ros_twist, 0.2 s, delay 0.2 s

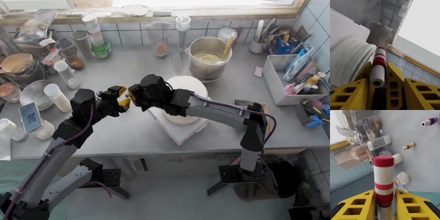R 275 153 283, 54 72 -44, -46 -19 -87, 19. L 254 175 301, 75 -61 -27, 46 17 87, 40. Camera -176 32 882, 52 -2 -85, -3 -100 0

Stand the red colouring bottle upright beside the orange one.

right_twist: {linear: {x: 0.000, y: 0.000, z: 0.000}, angular: {x: 0.00, y: 0.00, z: 0.00}}
right_gripper: {position: 0.004}
left_twist: {linear: {x: 0.005, y: -0.002, z: -0.008}, angular: {x: 0.00, y: 0.00, z: 0.00}}
left_gripper: {position: 0.040}
